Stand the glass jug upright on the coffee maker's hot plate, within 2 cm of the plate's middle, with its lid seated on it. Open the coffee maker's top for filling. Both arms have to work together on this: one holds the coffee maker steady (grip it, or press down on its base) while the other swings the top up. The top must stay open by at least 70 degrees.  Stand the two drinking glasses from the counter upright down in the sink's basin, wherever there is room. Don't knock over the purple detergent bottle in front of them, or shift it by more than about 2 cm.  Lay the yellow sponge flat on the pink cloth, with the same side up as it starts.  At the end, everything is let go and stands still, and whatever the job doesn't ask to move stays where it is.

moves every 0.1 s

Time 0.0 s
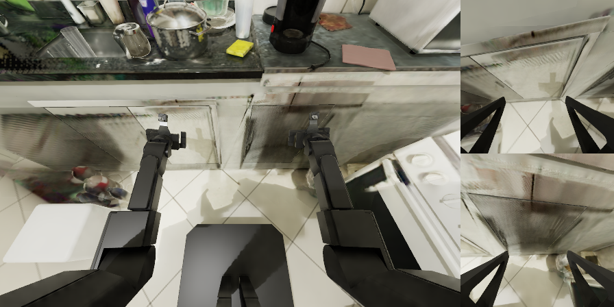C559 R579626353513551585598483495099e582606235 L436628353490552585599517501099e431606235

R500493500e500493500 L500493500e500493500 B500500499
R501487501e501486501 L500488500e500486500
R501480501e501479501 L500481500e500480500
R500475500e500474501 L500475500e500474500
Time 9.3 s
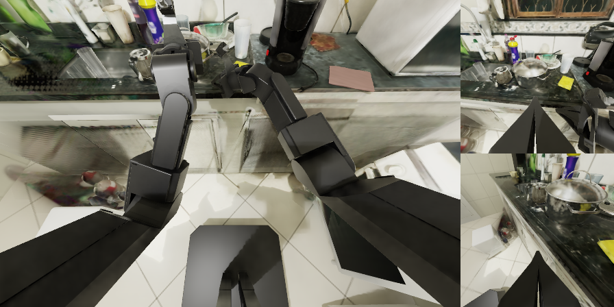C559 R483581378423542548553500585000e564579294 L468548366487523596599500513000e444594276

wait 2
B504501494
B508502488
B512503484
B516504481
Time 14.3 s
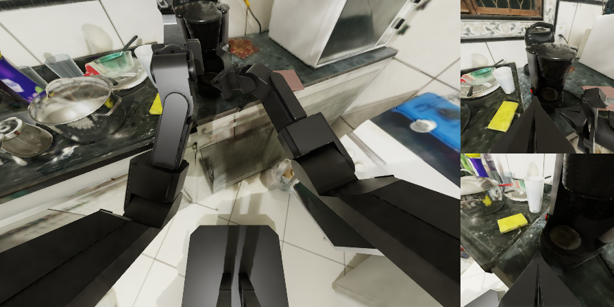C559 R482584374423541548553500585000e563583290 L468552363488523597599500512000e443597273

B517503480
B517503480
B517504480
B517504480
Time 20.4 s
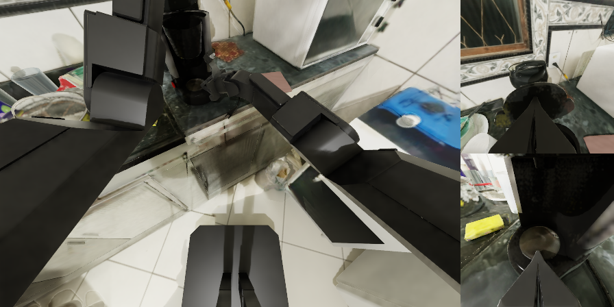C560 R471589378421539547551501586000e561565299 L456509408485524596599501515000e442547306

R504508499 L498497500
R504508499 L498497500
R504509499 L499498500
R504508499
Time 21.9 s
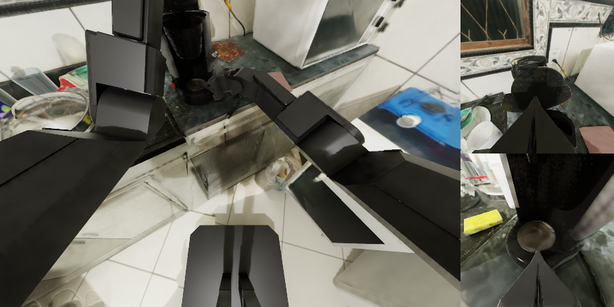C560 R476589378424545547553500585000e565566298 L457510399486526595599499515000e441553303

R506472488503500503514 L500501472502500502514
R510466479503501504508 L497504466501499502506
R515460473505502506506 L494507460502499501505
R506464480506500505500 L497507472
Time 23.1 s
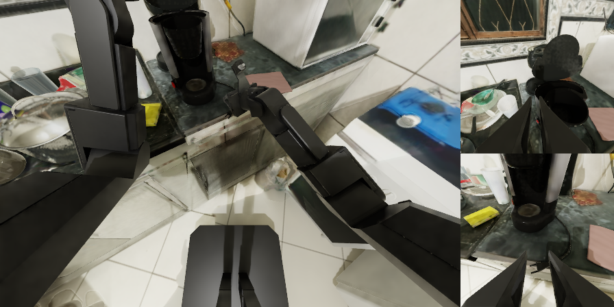C560 R498585354442544569576500564036e582588273 L443520369482525595598500519013e427572287

R507475473506505505517 L482507479501498501508e490514483
R515471474507509504517 L480509476501498501508
R516471466507509505510 L474514471501497500505
R508479472505505504500 L481511479
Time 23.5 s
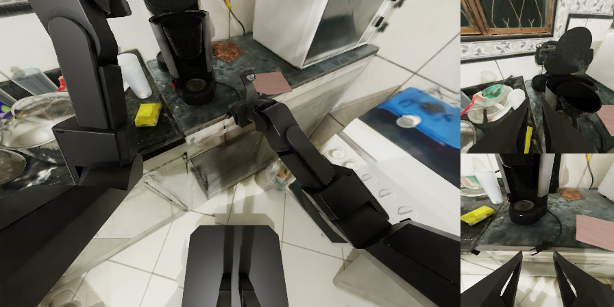C560 R505584344452543577584498554052e583594262 L434524361479525594598500522020e422577279

R509475474505506505517 L482508479501499501507
R516472474507510504517 L480509476501499500507
R516474465506509505510 L471514471500497501500
R509481473504505505500 L482510479
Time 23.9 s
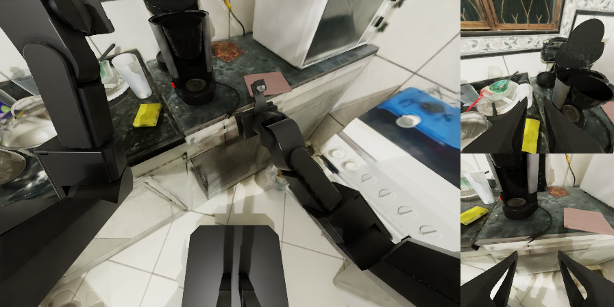C560 R512583335463542583591498542067e584598252 L426528353477525594597500524026e416581271

R511476476506506505517 L483507479501498501507
R518475474507510503517 L481509476501498501507
R518478465505510505510 L472514471500497501505
R510482473504506505500e492509472 L481509479
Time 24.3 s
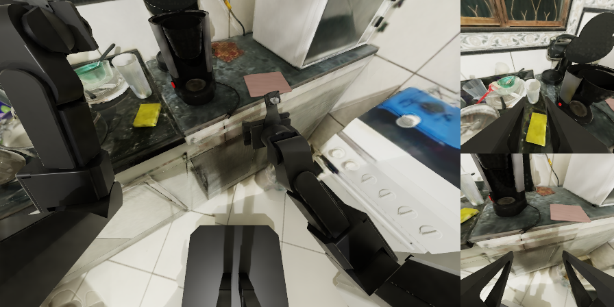C560 R521582326476540589596497528083e584602241 L418532346475525593597499526033e411584261

R509478475505506505517 L482507479501498502508e482502472
R516476474506510505517 L481509477501499501507e480502466
R517476467506510506510 L473515470499497502500
R510481476504506506500 L482509479
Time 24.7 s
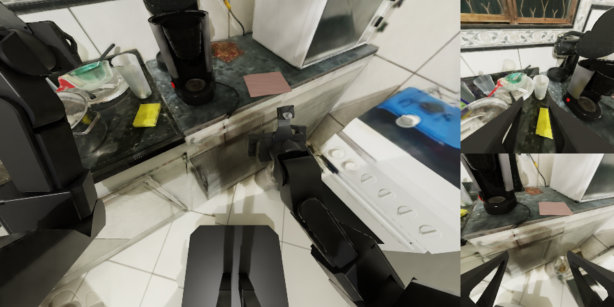C560 R528581316488538592599495515099e583604230 L409536338473525593596500528039e404585249

R502480489504502506500 L485507479501498501507
R499478499505501505500 L481508477501499501507
R498478500505500505500 L474514471499497502505e484500454
R498479500505500504500 L481509479499497502500
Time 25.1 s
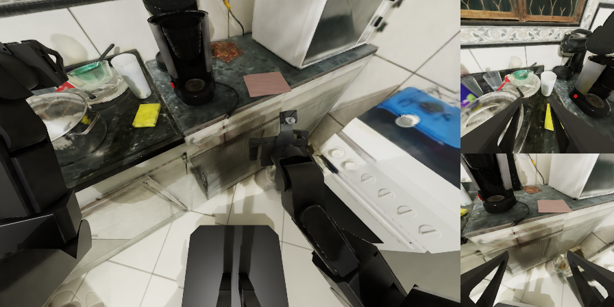C560 R528582314488538592599496514099e582604227 L401540330470524592595500531046e401586236

R499479500505500504500 L484507479500499502507
R499479500505500504500 L482508477501499501507
R500483501504500503500 L474514470499497502500
R500489501502500502500 L484509480
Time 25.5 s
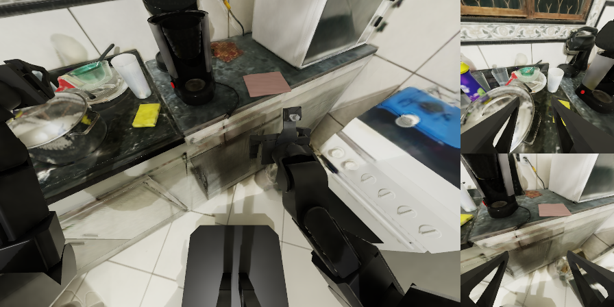C560 R528578314487535593599499515099e581604228 L393544322469524592595499532052e399586223

R500494501 L483507480499497501506
R500497500 L481508478500498501506
R501499500 L475513472499498502500
L483511480
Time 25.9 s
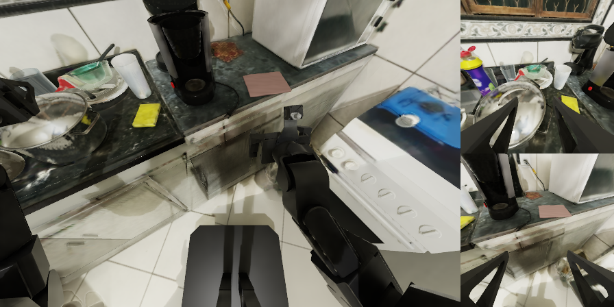C560 R528577314486534593599500515099e581604228 L386547314467523592594499534057e399586211

L481510481498497501500
L479511479
L471519472498496500500
L479516481498496500505
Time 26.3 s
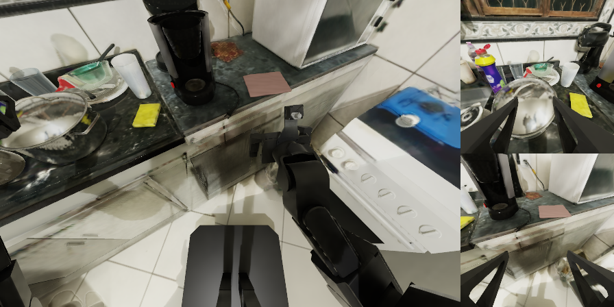C560 R528576314487534593599500514099e581604228 L378549307464521591593501536058e401585200

L481516482498497499507
L479517478498499499505
L471522471497496499500
L478518480498496499500
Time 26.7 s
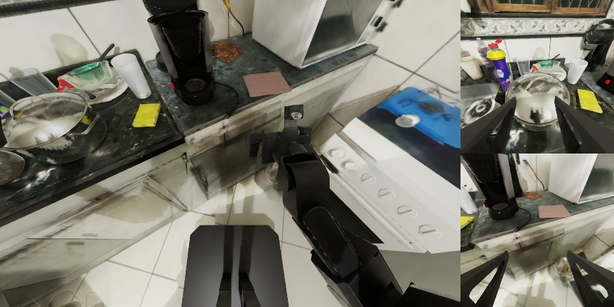C560 R528576314487534593599500514099e581604228 L370554299463521590593501538063e403583191

L481517481498497498500
L479517478
L471522471498497499500
L478519479498496499500
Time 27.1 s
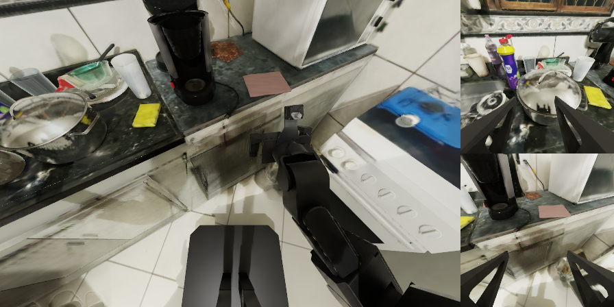C560 R528576314487534593599500514099e581604228 L362558292462521590592501539063e406582183

L479519479497496498500
L479517478
L471521471498497499500
L478520478497496499500
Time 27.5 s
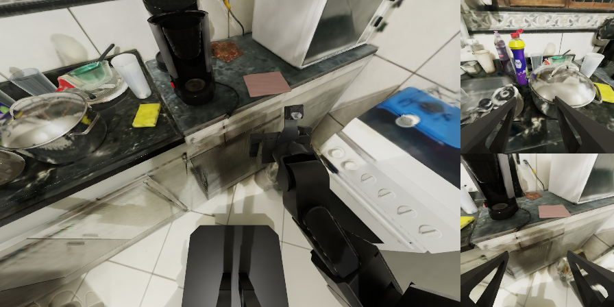C560 R528576314487534593599500514099e581604228 L354562285460521589591501541063e408579177

L480519478497496498500
L479517477
L473521471498497499500
L478520477498496498500
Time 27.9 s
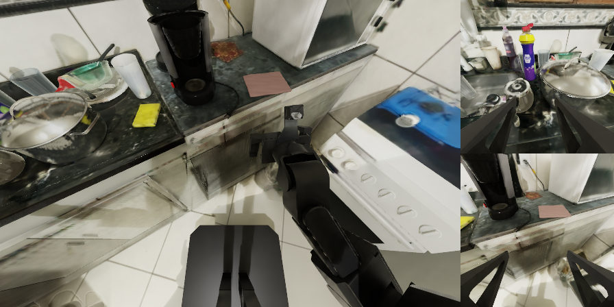C560 R528576314487534593599500514099e581604228 L346567277458521588590501543063e409577173

L483517481498497498500
L487513484
L486513483498498499500
L488511485498498499500
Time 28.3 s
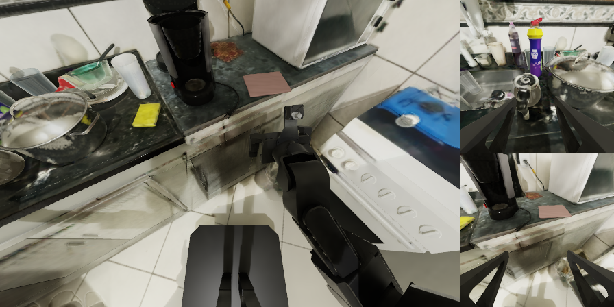C560 R528576314487534593599500514099e581604228 L341570272457521588590500544063e409576171

L491509489
L492508490
L493507491
L494506491
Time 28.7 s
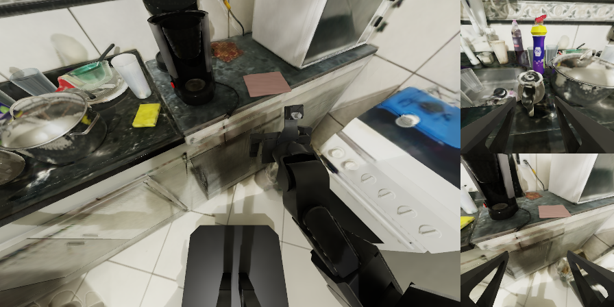C560 R528576314487534593599500514099e581604228 L339572270456522587589500545063e410575170

L494506492498498500500
L494506492
L496505494
L497505495
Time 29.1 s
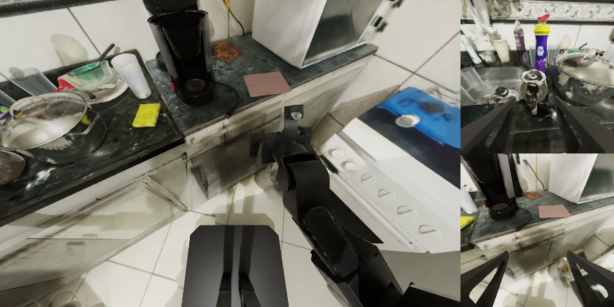C560 R528576314487534593599500514099e581604228 L337573268455521587589499546063e410575170

L499504496
L499503497
L499503497
L499503497
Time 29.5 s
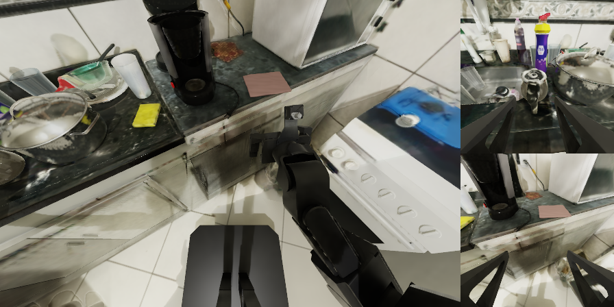C560 R528576314487534593599500514099e581604228 L337574268455522587589500546063e410575170

L500502498
hold
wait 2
L494509509
L487517518499499499500
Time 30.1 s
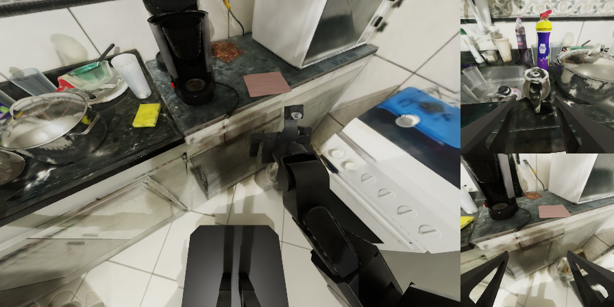C560 R528576314487534593599500514099e581604228 L335576268454523586588502547063e409575170

L485522526
L486518528
L489516523
L491514519
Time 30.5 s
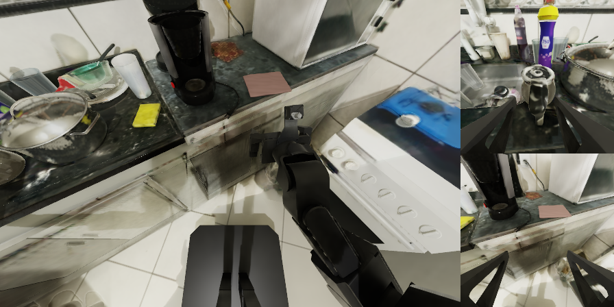C560 R528576314487534593599500514099e581604228 L329583276454524585588501548063e404576177

L496507513500500499460
L499502508500500499460
L501498505501500500460
L502498505501501500476
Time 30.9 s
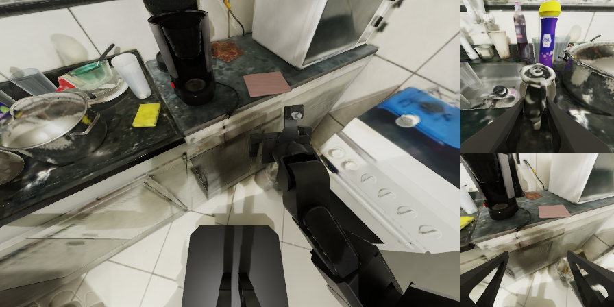C560 R528576314487534593599500514099e581604228 L328584277453524585588501548034e403576179

L502499505501501500476
L502499505501501500476
L502484504
L502468501
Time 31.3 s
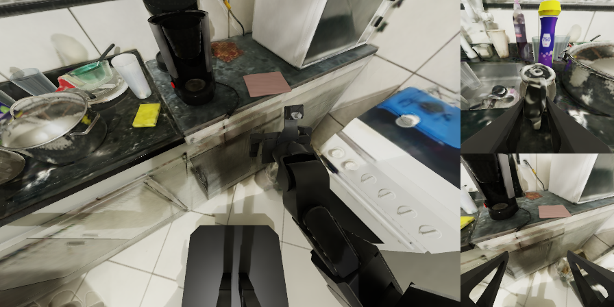C560 R528576314487534593599500514099e581604228 L329583278454527585588499548034e402576180

L502456500
L502446500502501504490
L503443501502501505490
L504443501503501504490
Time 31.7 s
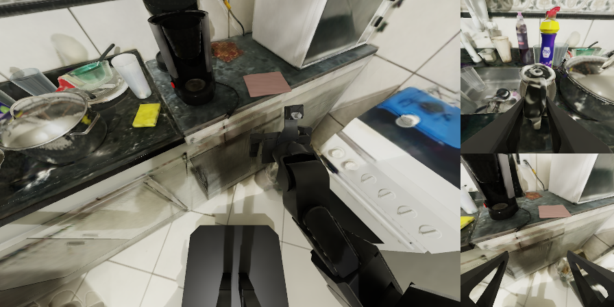C560 R528576314487534593599500514099e581604228 L329569277454528584587499549034e400573179

L505446500503502503490
L504446500503502504490
L503461501502501504490
L504477501502501504490
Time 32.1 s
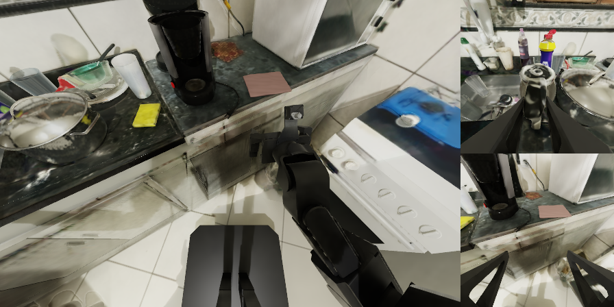C560 R528576314487534593599500514099e581604228 L329556277454526585588499548034e397570179

L504490501501501502490
L503492499
L503492500
L504491500
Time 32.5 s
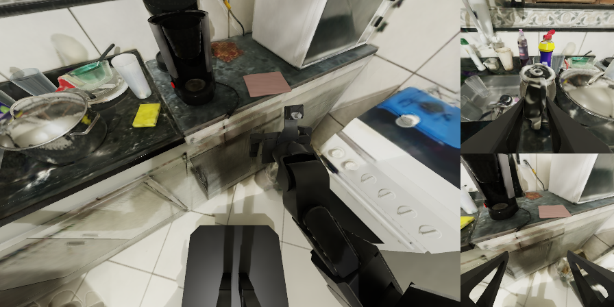C560 R528576314487534593599500514099e581604228 L329556277454526585588500548034e396570179

L503492500
L501495500
L500498499
hold
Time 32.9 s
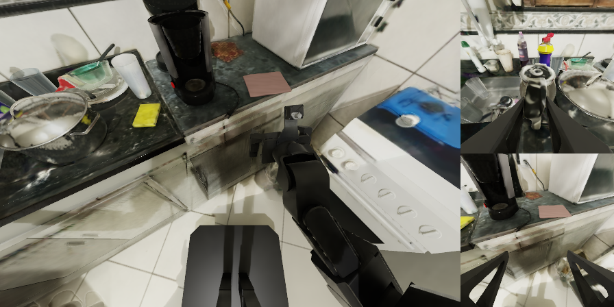C560 R528576314487534593599500514099e581604228 L330554277454525585588500548034e397570179

hold
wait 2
L515494501500503500490
L529489502500506500490
L538485502501508502490
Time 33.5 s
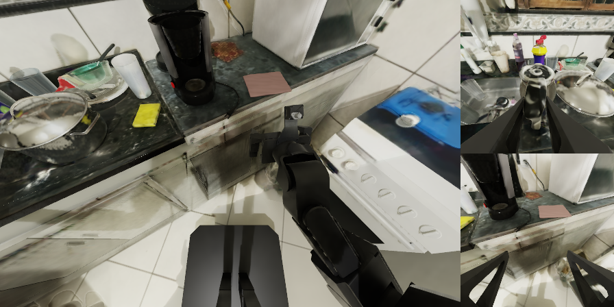C560 R528576314487534593599500514099e581604228 L336551278458525587590500543034e397570177

L527491500501505501490
L526492500500505500490
L530490500500506500490
L537487501500507501490
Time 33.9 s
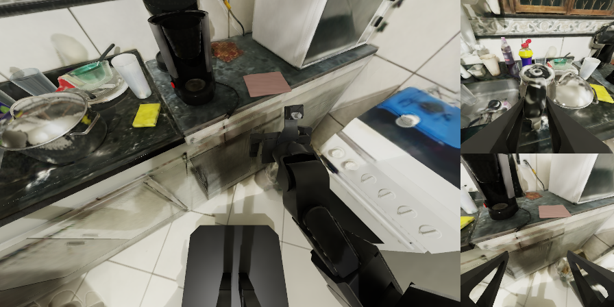C560 R528576314487534593599500514099e581604228 L348547278466525591594500535034e400571175

L527491500500505501490
L527491502500506501490
L530492503500507500490
L537491505500508501490
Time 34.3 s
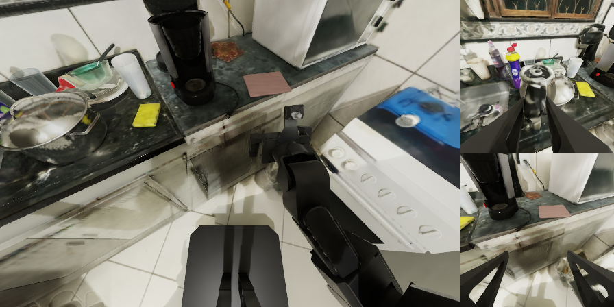C560 R528576314487534593599500514099e581604228 L360543280475524594597500526034e401571174

L527494503501505500490
L527496507500506500490
L531499511500508499490
L538498515500510500490
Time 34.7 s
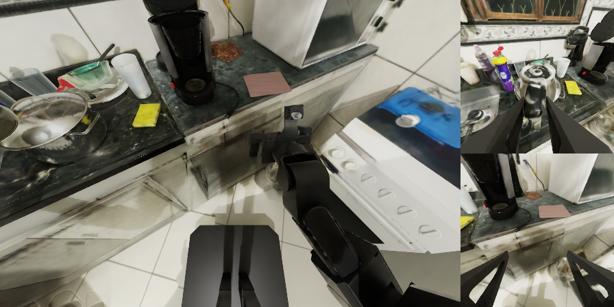C560 R528576314487534593599500514099e581604228 L371541282483524596598500517034e401571174

L528498512500507500490
L527498514500508500490
L530499519500509500490
L536499524500511500490
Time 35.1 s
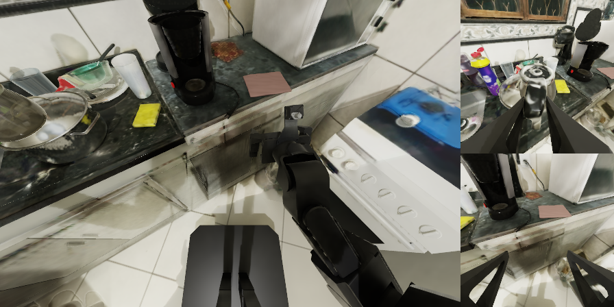C560 R528576314487534593599500514099e581604228 L382541287493525597600500507034e400571177

L527498517501508501490
L525500517501508501490
L527502521501509500490
L534503525500510500490
